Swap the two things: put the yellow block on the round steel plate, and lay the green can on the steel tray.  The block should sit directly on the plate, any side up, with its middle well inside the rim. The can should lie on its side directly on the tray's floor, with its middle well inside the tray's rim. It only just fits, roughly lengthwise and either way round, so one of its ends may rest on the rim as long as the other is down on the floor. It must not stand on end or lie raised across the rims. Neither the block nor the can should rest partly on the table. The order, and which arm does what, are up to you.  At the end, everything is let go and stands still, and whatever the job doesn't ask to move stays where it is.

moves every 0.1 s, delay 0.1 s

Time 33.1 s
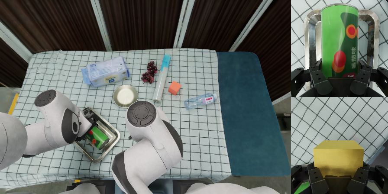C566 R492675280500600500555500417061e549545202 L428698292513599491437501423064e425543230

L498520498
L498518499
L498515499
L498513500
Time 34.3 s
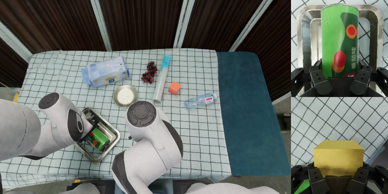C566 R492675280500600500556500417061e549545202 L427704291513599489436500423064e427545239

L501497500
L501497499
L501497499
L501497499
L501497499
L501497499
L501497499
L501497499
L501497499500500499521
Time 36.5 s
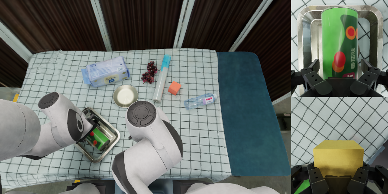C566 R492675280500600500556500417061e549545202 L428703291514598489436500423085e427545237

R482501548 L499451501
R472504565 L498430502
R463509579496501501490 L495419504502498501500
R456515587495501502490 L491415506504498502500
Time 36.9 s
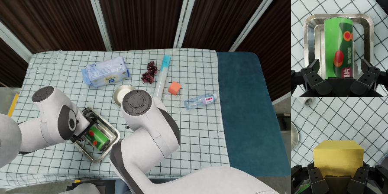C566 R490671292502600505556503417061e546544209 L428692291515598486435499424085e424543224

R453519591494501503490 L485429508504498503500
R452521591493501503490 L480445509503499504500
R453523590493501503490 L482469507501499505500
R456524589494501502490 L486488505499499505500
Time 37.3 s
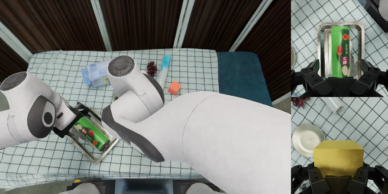C566 R479671318502600505557503418061e540546236 L425671292518598491436505424085e422546198

R463539576495501502490 L491499504498499505500
R468554563496501501490 L493503503497499505500
R476563539496501501490 L493503503497499505500
R481565521496501500490 L493503504498499505500
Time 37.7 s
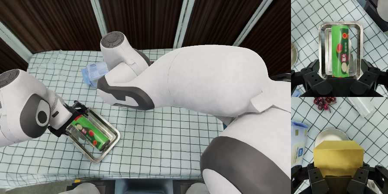C566 R471677340500600503556502417061e537555259 L424668292518598491436505423085e422547195

R485549509 L494503504498499505500
R488531504 L496503505498500503500
R491517503 L498503504
R493509503 L500503504
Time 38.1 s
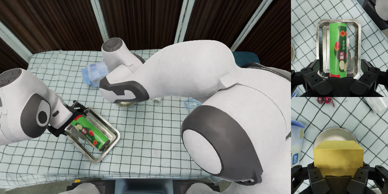C566 R468689343500600499555499417061e534562269 L422668293515598490436502423085e423546196

R494508503 L501503502
R495509501 L501501501
R497509500
R498508500
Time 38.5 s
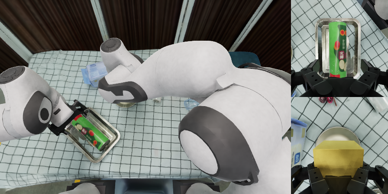C566 R467689343500600500555500417061e533563269 L422669293514598488436500423085e423545199

R499506501
R500503502
hold
hold
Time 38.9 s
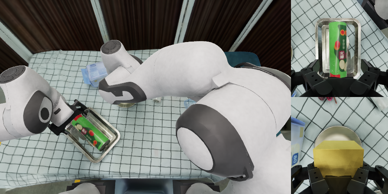C566 R466692343500600500555500417061e532564270 L422669293514598488436500423085e423545199

R500498500
R501498499
R501499498
R501499498
R501499498
R501499498
R501499498
R500508498
R500515499
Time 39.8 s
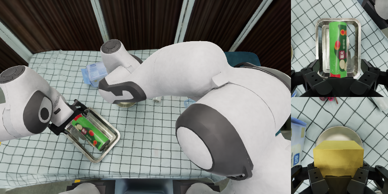C566 R466692344500600500555500417061e532564271 L422669294514598489436500423085e423545199

R499518499
R498521499 L501501498
R498521500 L500502497
R499519501 L500502498
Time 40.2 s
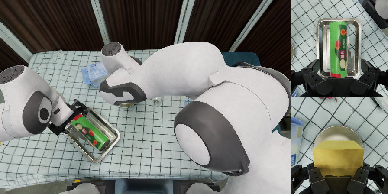C566 R466695343500600499556499417061e532565272 L422669294514598489436501423085e423546198

R499516502
R498512503
R498511503
R498511503
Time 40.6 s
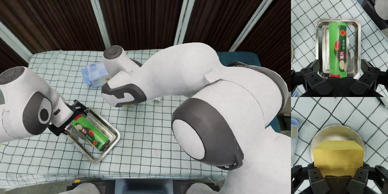C566 R467699343500600499556499417061e531567274 L422669293514598489436500423085e422546198

R498512503
R498511503
R498509503
R498506503
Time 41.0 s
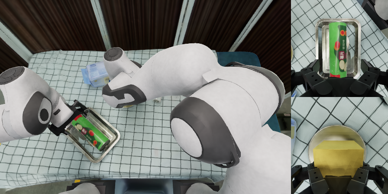C566 R467701343500600499556499417061e531568275 L422669293514598489436500423085e422546198

R498504504
R498503504
R498503504
R498503503
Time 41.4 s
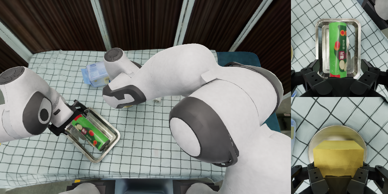C566 R466702343500600500556500417061e530569275 L422669293514598489436500423085e422546198

R498502502
hold
hold
hold
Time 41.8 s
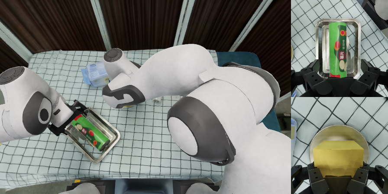C566 R466703344500600500555500417061e530569275 L422669293514598489436500423085e422546198

hold
hold
R501499499500500500525
R501499499500500500525
R501499499500500500525
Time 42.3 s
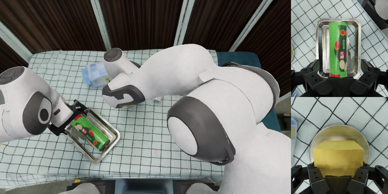C566 R466703344500600500555500417064e530569275 L422669293514598489436501423085e422546198

R501499499500500500518
R501499499500500500505
hold
hold
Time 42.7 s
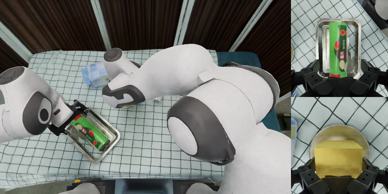C566 R466703344500600500555500417085e530569275 L422669293514598489436501423085e422546198

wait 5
R501488499
R501477499
R501456499
R502439497
R502428494
R502424492
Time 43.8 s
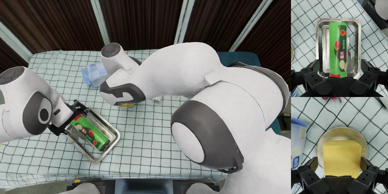C566 R466693346501600502555502417085e531565272 L422669293514598489436501423085e422546198

R501434491497499501500
R501446490496498502500
R500468490496498502500
R499485491495498502500
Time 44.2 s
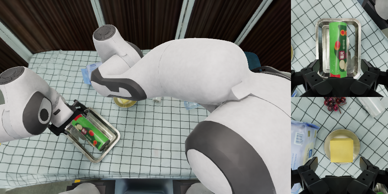C566 R466674346502600504554503416085e534558263 L422669293514598489436501423085e422546198

R498496491495499502500
R498501491495499502500
R497501492495499503500
R497501492495499503500
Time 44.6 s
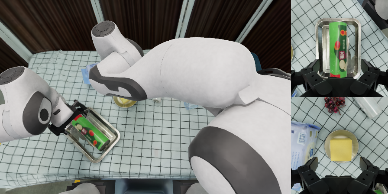C566 R467671345502600504555502416085e535556261 L422669293514598489436501423085e422546198

R498500494496499502500
R499500496497499501500
R499500498
hold
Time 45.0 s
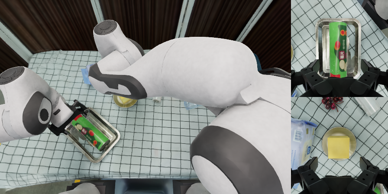C566 R466671344500600500555500417085e535556261 L422669293514598489436501423085e422546198

hold
hold
hold
hold
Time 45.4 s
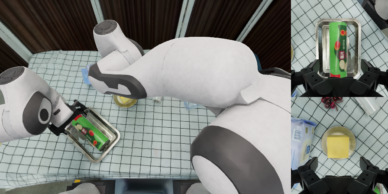C566 R466671343500600500555500417085e535556261 L422669293514598489436501423085e422546198

hold
hold
hold
hold
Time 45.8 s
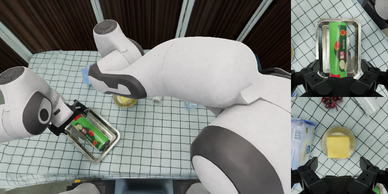C566 R466671343500600500555500417085e535556261 L422669293514598489436501423085e422546198

hold
hold
hold
hold
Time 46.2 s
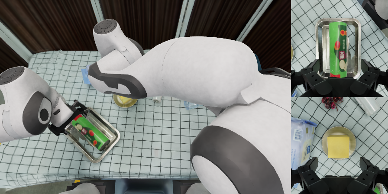C566 R466671344500600500555500417085e535556261 L422669293514598489436501423085e422546198

done
